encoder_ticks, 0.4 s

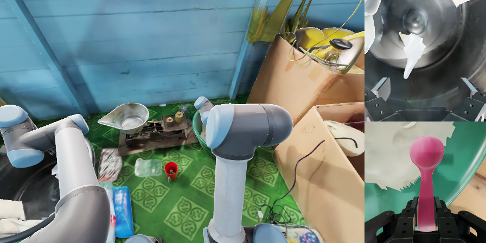R joints -180 -56 99 -117 -137 -8, 574 -272 212, -20 -72 -66, 32 -68 65, 19. L joints -147 -88 100 -119 -79 -141, 376 678 362, 15 31 -94, 5 94 33, 85. Camera -43 71 1008, 66 -4 -75, -4 -100 1
-5,1410,3170,720,495,1956,19,374,1042,3183,694,1146,446,85

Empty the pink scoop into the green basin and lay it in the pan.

63,1368,3149,707,552,1983,0,374,1042,3183,694,1146,446,85
